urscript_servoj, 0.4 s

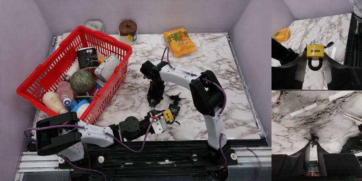R joints 38 122 90 -59 -1 56, 275 -43 13, -4 1 -100, -31 -95 0, 18. L joints -75 84 24 58 -9 20, 145 -77 153, 41 -91 -4, -87 -37 -34, 44. Camera -162 56 938, 49 -1 -87, -2 -100 0
servoj([0.6602, 2.1274, 1.5693, -1.0215, -0.0180, 0.9816]) # right
rq_move(212) # right
servoj([-1.3118, 1.4610, 0.4163, 1.0173, -0.1613, 0.3441]) # left
rq_move(148) # left

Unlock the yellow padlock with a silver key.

servoj([0.6224, 2.0364, 1.5645, -1.0764, -0.0369, 0.9780]) # right
rq_move(255) # right
servoj([-1.2988, 1.4730, 0.4027, 1.0121, -0.1921, 0.3691]) # left
rq_move(255) # left
